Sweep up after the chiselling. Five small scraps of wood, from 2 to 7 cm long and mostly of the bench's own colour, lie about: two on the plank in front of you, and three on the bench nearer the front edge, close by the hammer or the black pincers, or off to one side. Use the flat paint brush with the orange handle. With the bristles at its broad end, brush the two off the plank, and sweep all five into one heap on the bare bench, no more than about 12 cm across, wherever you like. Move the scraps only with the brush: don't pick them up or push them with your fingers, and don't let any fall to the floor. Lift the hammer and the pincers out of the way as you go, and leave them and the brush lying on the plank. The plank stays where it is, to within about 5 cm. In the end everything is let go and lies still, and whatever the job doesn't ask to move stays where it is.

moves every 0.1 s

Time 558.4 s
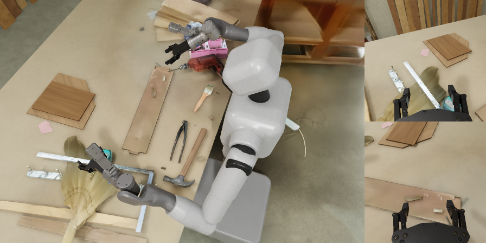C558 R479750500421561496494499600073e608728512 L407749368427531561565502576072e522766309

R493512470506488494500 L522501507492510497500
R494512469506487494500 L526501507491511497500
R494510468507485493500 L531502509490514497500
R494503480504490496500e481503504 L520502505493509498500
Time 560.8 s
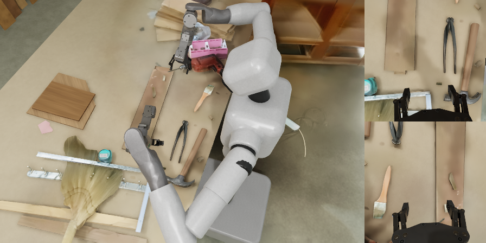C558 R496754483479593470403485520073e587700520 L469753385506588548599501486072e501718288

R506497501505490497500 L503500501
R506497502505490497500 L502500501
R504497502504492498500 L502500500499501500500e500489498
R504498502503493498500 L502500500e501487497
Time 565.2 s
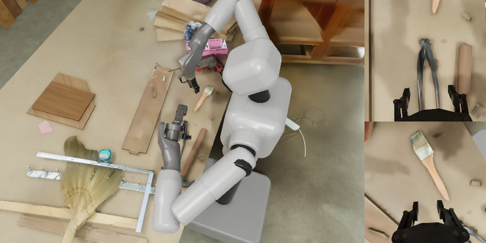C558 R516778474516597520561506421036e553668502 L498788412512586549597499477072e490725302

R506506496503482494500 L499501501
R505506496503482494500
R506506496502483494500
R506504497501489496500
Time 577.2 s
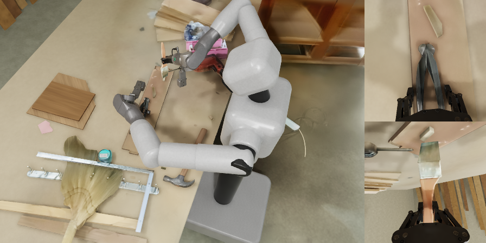C558 R476764516452559565417494445018e564689515 L449798455512587549597500477059e477716355

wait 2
R493503508 L500489500
R487505517 L500477500
R484512522 L505471491
R483516522499499499490 L510472481500501500500
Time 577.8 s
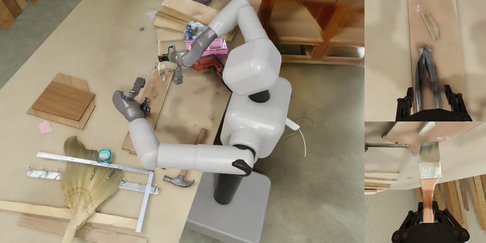C558 R471767522452559565417494445018e563690515 L450790452512587548597500477059e476713351

R489513514 L509482483
R497508504 L511492481500502500500
R501508496 L516499472
R502509495 L517500466499502500500
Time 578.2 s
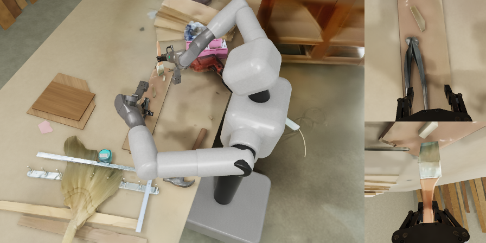C558 R469771525453560565417494445018e561691515 L455787443513587548597500475059e476710340

R501507495 L512500478
R503504492500498500490 L512500478e503504475
R505502489500496500490 L515500472500501501500e504505468
R508502487500496500490 L519501467500502500500
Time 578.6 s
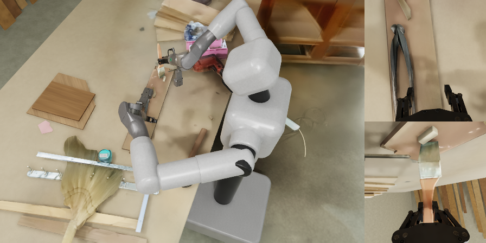C558 R471772521451559564419494442018e562692515 L461787433513587547596500473059e477710328

R505501492 L513501479
R505501491499494500490 L512501478
R506500489500489500490 L515500472499502500500
R508501486500488500490 L518501466
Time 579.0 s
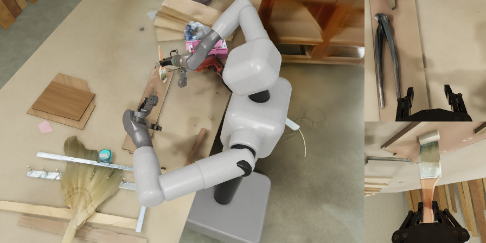C558 R472772518444559558425494434018e567692517 L467787422514587546596500471059e479710318

R506501490499492500490e519509506 L512500478
R508501489499493499490e521511506 L512500477500501500500
R512501485499492500490 L515500472500502501500
R515502482499490500490 L518501466499502500500
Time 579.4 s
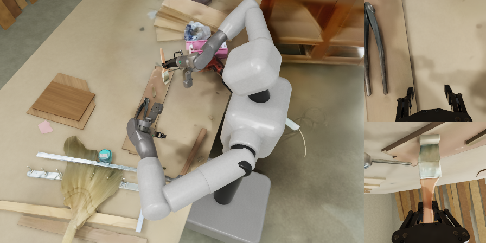C558 R476772513438559551433494426018e575695519 L472787412515588546595500469059e484709308

R511501488499493500490 L513500478
R509500491500497500490 L512500478500501500500
R510499489500498500490e513510502 L515500472500502501500
R513500488499497500490e516512502 L518501466
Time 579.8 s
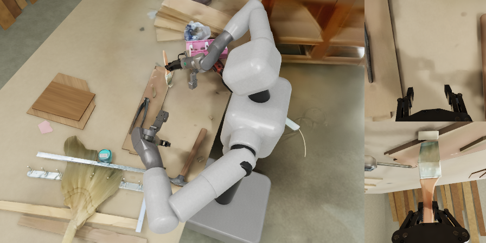C558 R480772509435559548437494422018e580697520 L477787401515588545594501467059e490708299

R509501492 L513500479500501500500e515504481
R504499495 L513500479499502500500e516504481
R502496497 L516500473
R502495497 L519501467500501499500
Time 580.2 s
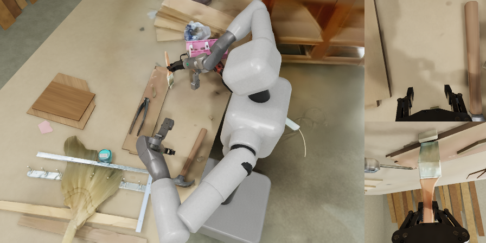C558 R482771508435560547438494422018e583698520 L483787391516588544593501464059e497708290

R501496498 L513501478
R497491497500498500490 L513500479500501500500
R494484496500497500490 L516500473499502501500
R491480495500496501490 L519500467499502500500
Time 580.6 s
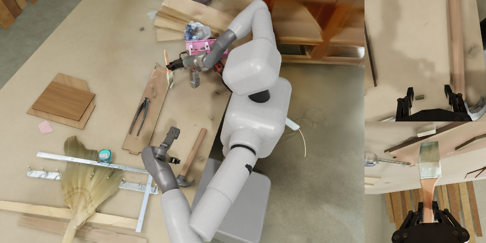C558 R481767507434560545440494420018e585697520 L489788381517589543593501462059e507708282

R494486496500497501490 L512500479
R490493491500493501490e504504500 L512500479
R483498485500488501490 L516500473500502500500
R483500487500488501490 L517500471
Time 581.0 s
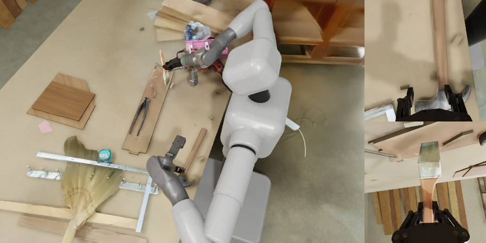C558 R476765503428559537450494414018e585698520 L494788371518589542592501460059e519707275

R480500486501486501490 L515500475
R478500484501484501490 L514500478499501500500
R484500489500489501490 L510501485
R488500492500492501490 L505500493
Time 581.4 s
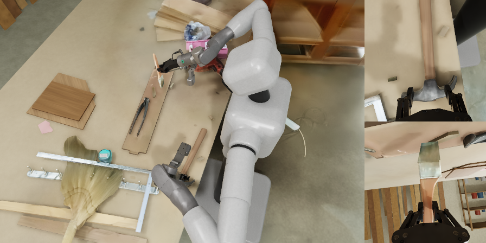C558 R469765498422558525465494407018e585697520 L498788364518589541591501459059e529707272

R487500490500491501490 L503500496
R488501491501491500490 L503500497
R490501493501493500490 L503501497
R492500494500494500490 L503501498
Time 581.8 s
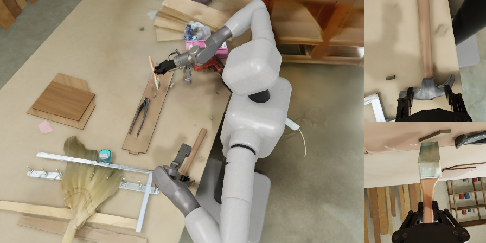C558 R464765494419557515477494403018e583697520 L499788362518589541591501459059e531707271

R496500496500497500490 L502500499
R496500497500497500490
R495500495500496500490
R494500496500496501490 L501500499
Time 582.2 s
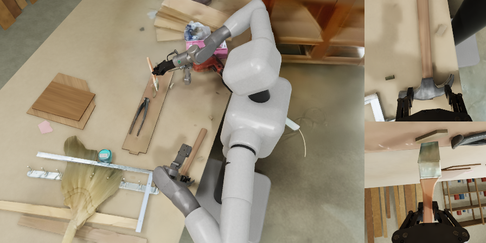C558 R462765493419557512481494402018e582697520 L499788362518589541591501459059e531707271

R494500495500496501490
R495501496500496500490
R498501497
hold
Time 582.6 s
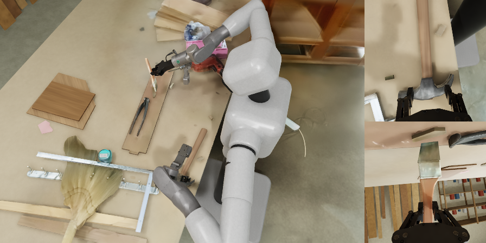C558 R460765491418557508486494401018e581697520 L499788362518589541591500459059e531707271

hold
hold
R489502500 L501501500500500500483
R478505501 L501502501500500500483
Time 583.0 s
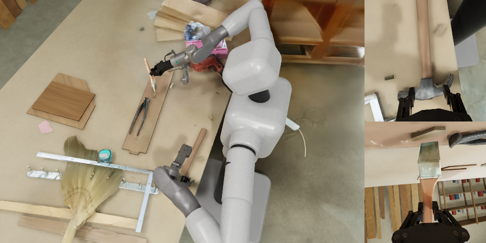C558 R458766491418557508486494401018e578696519 L499788362518589541591500459050e531707271

R472511502500499500490 L501504502500500499488
R472517502 L501505502
R487516501 L501506502
R502513499 L501506503
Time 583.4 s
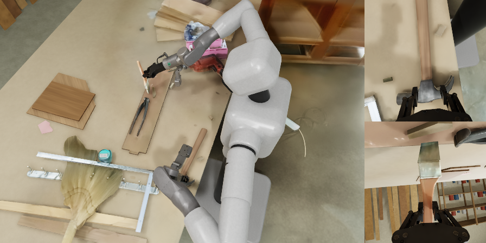C558 R450770492418557507487494401018e570697518 L500790363519589541591500459043e530707272

R516507498500502500490 L501507503
R525504498499504499490 L501508503
R529502496499506500490 L501509503
R530500496500508500490 L502509503
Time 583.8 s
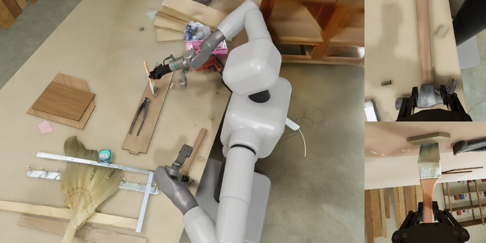C558 R458772492418557512481494402018e574698519 L500792364519589541591500459042e528707272

R532501492500507500490 L502509503
R531501491499505500490e521509503 L502508503
R530502491e526510502 L501508502
R529501491499499499490 L501508502
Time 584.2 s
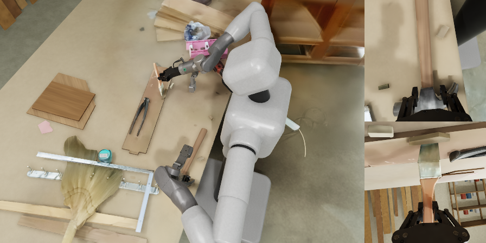C558 R470772489419556518474494404018e582700520 L501795366519589541591500459042e525707273

R521500493 L501507502
R513499496 L501506503
R505488498500499500490 L500506502
R501479500500498500490 L501506502
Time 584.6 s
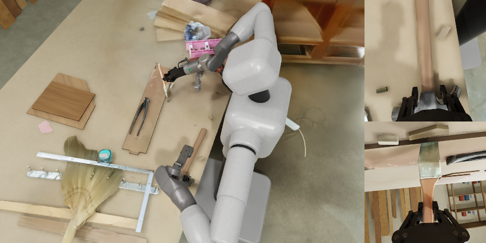C558 R476771488420558517476494403018e589701520 L501798367519589541591500459042e523707274

R496479500501492499490 L501505502
R495485499503487498490 L500504501
R496493503504485497490 L500504501
R496498503504484497490 L500504501
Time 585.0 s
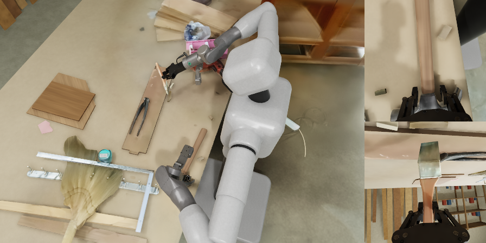C558 R475766486421561504493498400018e594700520 L502799367519589541591500459042e522707274

R496500504504484496490 L501503501
R497501503504483496490 L500503501
R496500504504483496490 L500503501
R496501504503484496490 L500502501
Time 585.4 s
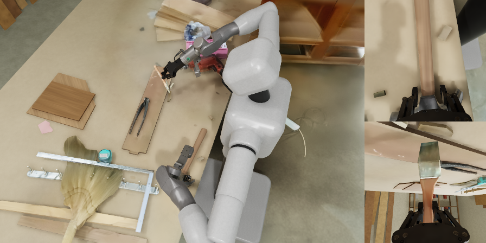C558 R474767486427566485522503403018e595700519 L502800368519589541591500459042e521708274

R495500503504483496490 L500502500
R496500502504483496490
R497500502504483496490 L500502500
R498502502504483495490
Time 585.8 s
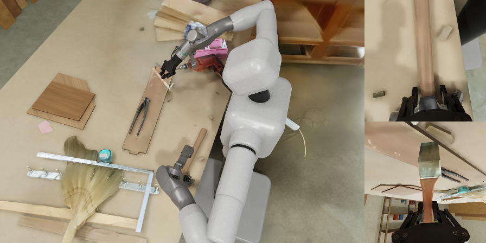C558 R473767486435571473544506411018e591698520 L502801368519589541591500459042e521708275

R501503503503483495490
R503502504502483495490e486500501 L499501501
R504502505501483495490e486501500
R504503503501483495490
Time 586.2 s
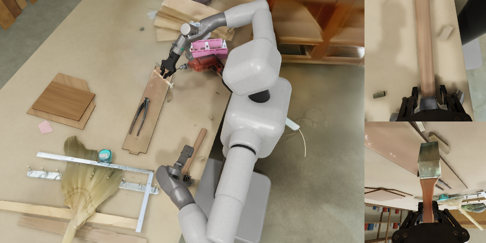C558 R475769486452577458569504428018e584696520 L502801368519589541591500459042e520708275

R505504503502483495490
R505503503502482495490
R504503504501482495490
R504503504501483496490
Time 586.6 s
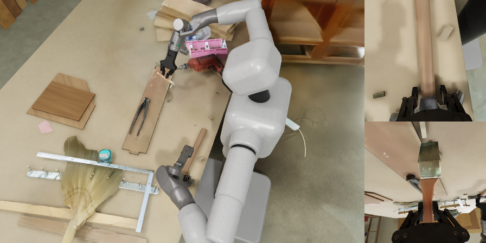C558 R477770487470581449586500449018e575694519 L502801368519589541591500459042e520708275

R506504504502483495490
R506505503502482495490
R503504503501486496490
R503504503501490497490
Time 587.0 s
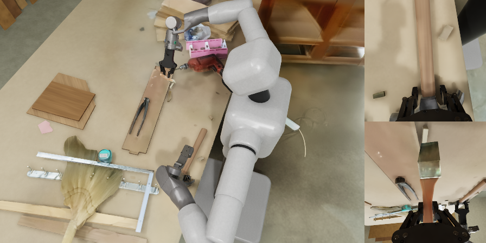C558 R479771488485583446594496467018e566693517 L502801368519589541591500459042e520708275

R502502502501495498490
Re496495498
hold
hold
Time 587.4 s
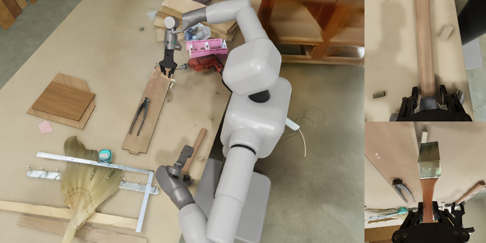C558 R480771488489584446596494472018e564692516 L502801368519589541591500459042e520708275

hold
hold
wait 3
L500500500500500500460
L500500500500500500460
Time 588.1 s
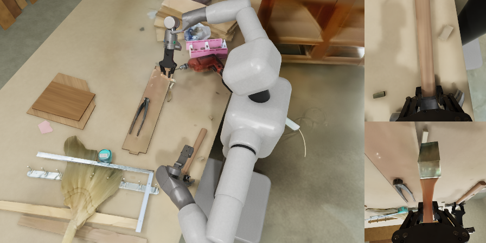C558 R480771488489584446596494472018e564692516 L502801368519589541591500459028e520708275

L500500500500500500471
L500500500500500500474
L500500500500500500474
L500500500500500500474
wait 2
R503504508 L500497500
R505507516500499500490 L500494500
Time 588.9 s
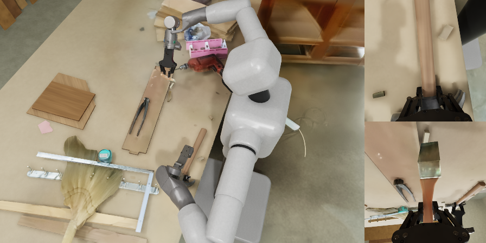C558 R480772490489583446596495472018e564692516 L502801368519589541591499459027e521708275

R507516517 L500488500
R506521514 L499482502
R503518501e494500498 L498480503
R499511491e493497497 L498479503
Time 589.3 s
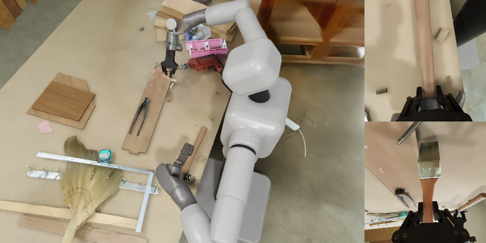C558 R481778493489583446596495472018e563694516 L503795367520589540591498459027e523707274

R497502479498498500490 L498482503
R495499473496499500490 L498485503
R494499469496499501490 L498488502
R494499468496499501490 L499490502
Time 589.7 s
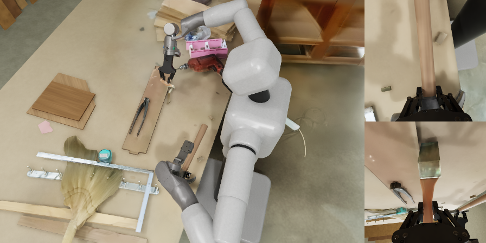C558 R479778483488581442596495473018e561693515 L502790368520589541591499459027e525707273

R495498469496499500490 L499493502
R496499473496500500490 L499495502
R498499482 L499496501
R500494490 L499496501
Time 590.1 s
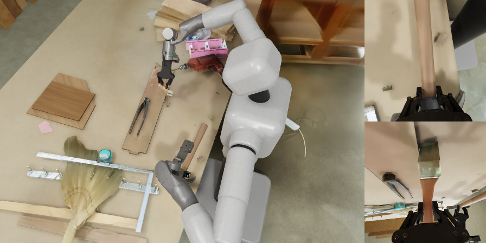C558 R477777475488578439596494473018e559693515 L502789368520589541591498459027e525707273

R499489493499499500490 L500497502
R499488494 L500497502
R500491497 L500497502
R501491498 L500498502
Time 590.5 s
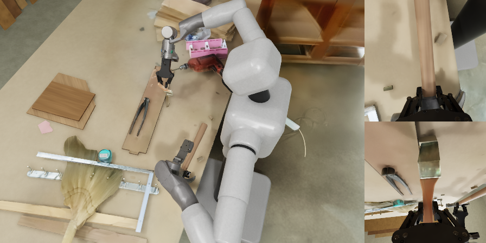C558 R476773473488578439596494473018e560692514 L502789368520589541591499459027e525707273

R501491499 L500498501
R502491500
R502492500
R501492500
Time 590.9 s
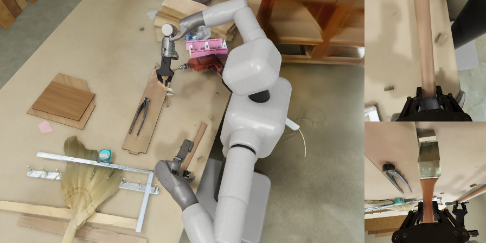C558 R477770474488578439596494473018e560691515 L502789368519589541591499459027e525707273

R501494499
R501496500
R502498499
hold
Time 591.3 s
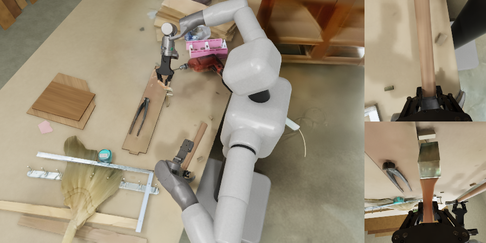C558 R477769474488578439596494474018e561691515 L502789368519589541591499459027e525707273

hold
hold
hold
R506500497500496501490 L490500506
R512500494500492501490 L480499512500499500490
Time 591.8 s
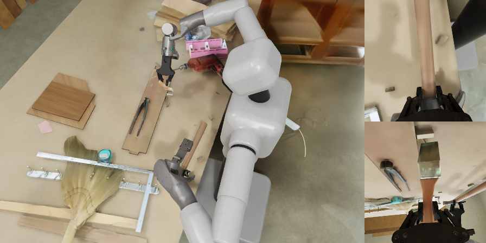C558 R478769473490578438597494477018e561691515 L500789370520589541591499459027e522707274

R516500491500489501490 L469499516
R518500490500488501490 L465499517500498501490
R518500490500487501490 L464499518500497501490
R512500494500492501490 L476499512
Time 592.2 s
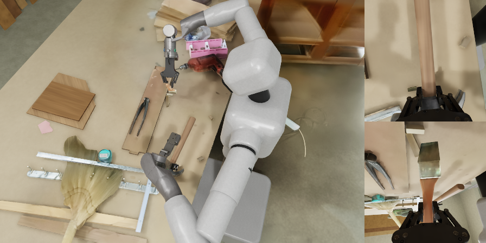C558 R485769469499578437600496493018e562690515 L488788376519589542592499462027e511707280

R512500494501492501490e499493498 L476499512
R516500492501489501490e498491498 L471499516500498500490
R518500490501487501490 L464498519
R512501494501491500490 L476499512
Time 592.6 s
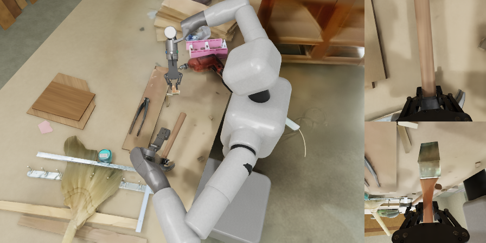C558 R491769466506578438600498507018e562688514 L478788382518589542593499463027e502708286

R513500493500491500490 L477499515499498500490
R517500491500488501490 L474500520
R519500490501487502490 L469499524500498501490e478509523
R520500489501486502490 L472500526e480511523
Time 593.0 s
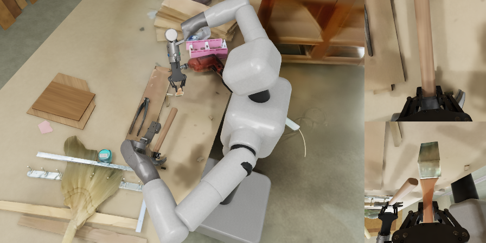C558 R498769463515579440597499524018e562687514 L468788390517589542594498466027e494709294

R521499489500485501490 L476502530500498500490
R518499490500487501490e496490496 L480503527500498500490
R519500489501486502490e496488495 L480502527500498501490
R522500488501484502490 L478503528500497501490
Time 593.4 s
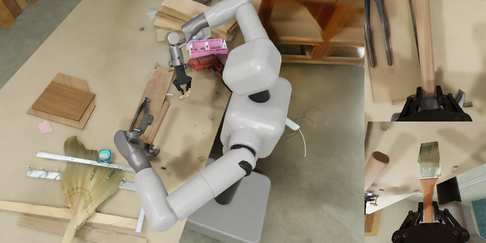C558 R506768458525580445590501543018e561685513 L460789401516589543595498468027e487712304

R518500490501487501490 L483501524
R520500490501486500490 L483502522
R525499487501482501490 L480504526500498500490
R528499486500480499490 L483507523
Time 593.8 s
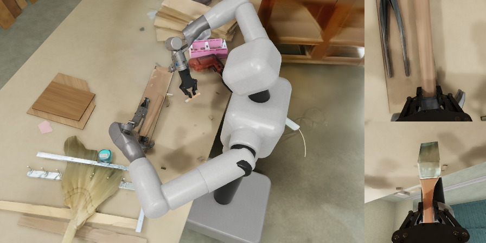C558 R515768454536580452578502562018e559682512 L454790410515589543595498470027e482713313

R528499488500480498490e484481486 L488510516
R527501492501480496490 L493513507
R527501492501480495490 L496515503
R527501493501480495490 L498513500
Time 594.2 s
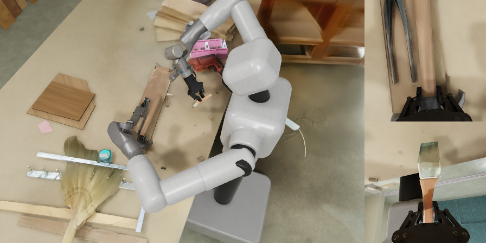C558 R526768450552578465558498582018e552675505 L452795413515589543596498471027e480716317

R528501493501480495490 L498510500
R527501493501480495490 L498506501
R525501493500482495490 L498504500
R517500495500488497490 L498502501
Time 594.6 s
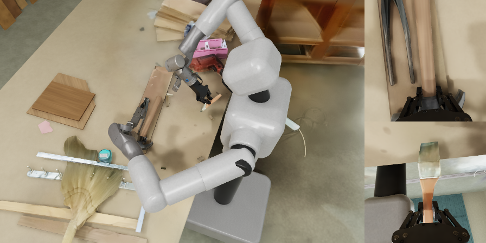C558 R535768447564574480535495593018e545670497 L452798413515589543596498471027e480717318

R514500497501491498490 L498501500
R513500497501490498490 L498501500
R513500496500490497490
R510501497500492498490
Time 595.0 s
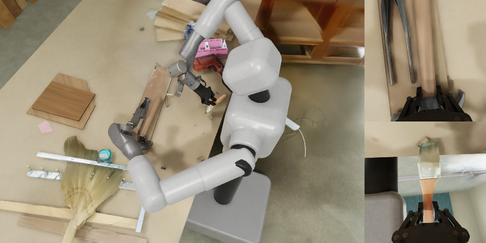C558 R540768446568573488523494597018e542669494 L451798413515589543596498471027e480717318

R508501498500494499490
R508501498500494499490
R508500498500495498490
R508500498500495498490e493494489
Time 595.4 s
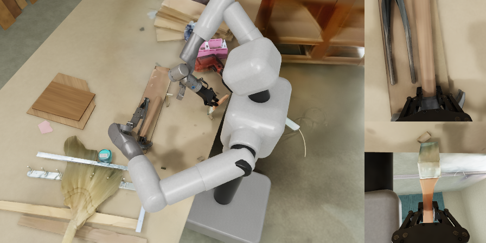C558 R543768445569572493517494598018e540668492 L451798413515589543596498471027e480717318

R508501498500495498490e494494489
R504501499500497499490
hold
hold
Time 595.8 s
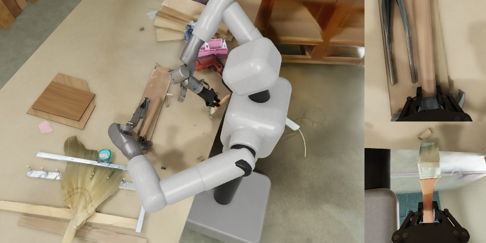C558 R544768444571571495513494599018e539667489 L451798413515589543596499471027e480717318

hold
L500500500500499500514
L500500500500499500514
L501500500500500499512
L501502498
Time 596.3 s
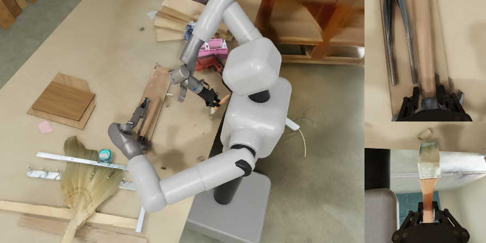C558 R545768444571570495512494599018e538667489 L451797413515589544596499471039e480717318

L500502499
hold
hold
R494500493499503501490 L501491499
R487499485498507501490 L501481500
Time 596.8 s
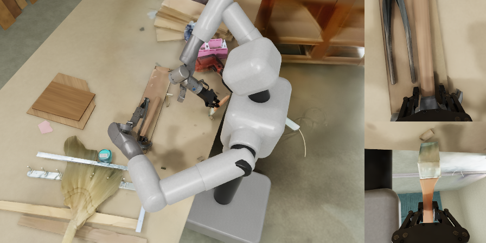C558 R543768443570571493516495599018e538667489 L451796413515589543596498471039e480716317

R481499476498511501490 L498472496503500500500
R477500472497514501490 L496470491505500500500
R479500475497512500490 L495474489504500500500
R478500476497512500490 L496479484506500499500
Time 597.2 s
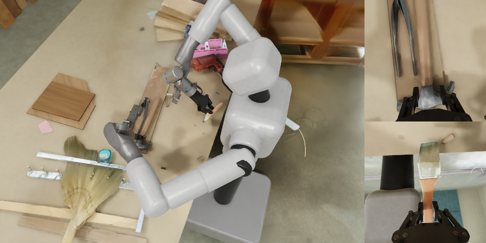C558 R535768432567570478533499594018e536669487 L450785410516586548596499471039e482713312

R477499472497513501490 L495481478510500498500
R479499475497512501490e496511504 L493486476509499498500
R479499475497512501490e496513506 L494488477508499498500
R477499472496514500490 L495487477509500498500
